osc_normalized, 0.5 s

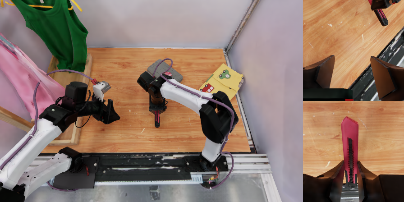R 245 -75 76, 19 -3 -98, -1 -100 3, 24. L 197 127 162, 39 -68 -63, -59 -71 40, 70. Camera -101 -30 844, 47 -2 -88, -1 -100 2

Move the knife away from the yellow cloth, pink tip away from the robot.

[0.076, 0.395, -0.144, 0.004, -0.011, 0.028, 0.76, 0.000, 0.000, 0.000, 0.000, 0.000, 0.000, -0.58]
